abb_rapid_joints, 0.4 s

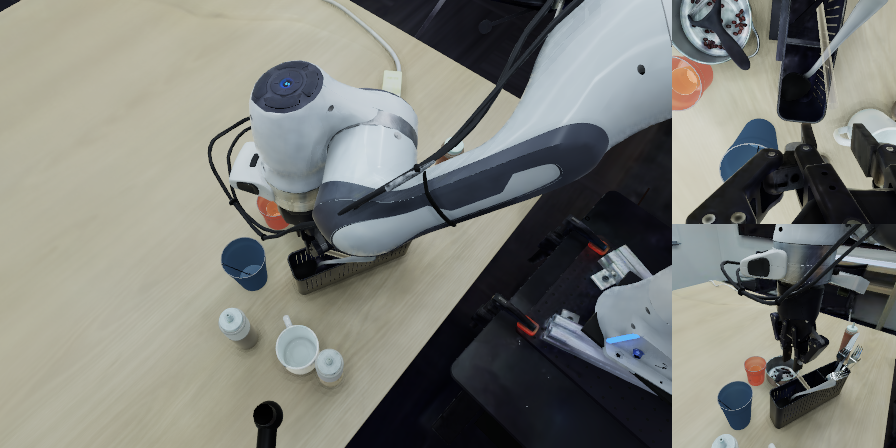R joints 29 17 9 -109 -2 127 -38, 488 379 235, -1 1 -100, -97 24 1, 33. Camera 237 549 894, 33 -30 -90, -69 -73 -1
MoveAbsJ [29.3,17.4,8.9,-109.2,-1.9,126.7,-38.4], vmax, fine, tool0;
g_MoveTo 32.7;

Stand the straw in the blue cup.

MoveAbsJ [29.2,14.0,8.6,-113.9,-1.8,127.9,-37.1], vmax, fine, tool0;
g_MoveTo 31.9;
